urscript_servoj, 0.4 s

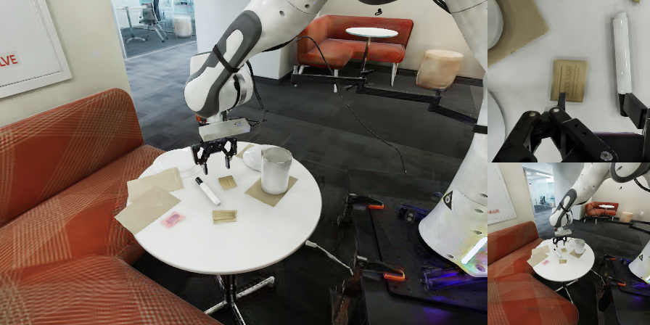R joints -4 43 -13 -102 19 138 22, 602 -171 59, -8 9 -99, 80 60 -1, 67. Camera 375 496 566, 17 -81 -57, -98 -21 1
servoj([-0.0770, 0.7424, -0.2331, -1.7787, 0.3267, 2.4005, 0.3906])
rq_move(54)

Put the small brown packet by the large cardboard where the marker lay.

servoj([-0.1047, 0.6695, -0.2446, -1.8812, 0.3444, 2.4259, 0.3992])
rq_move(56)
